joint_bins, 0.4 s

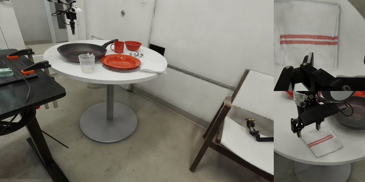R joints 30 56 5 -73 -7 129 65, 618 416 83, 0 0 -100, 46 89 0, 88. Camera 11 -755 341, 69 49 -53, 64 -76 12

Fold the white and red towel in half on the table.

130 137 129 131 126 133 129 140
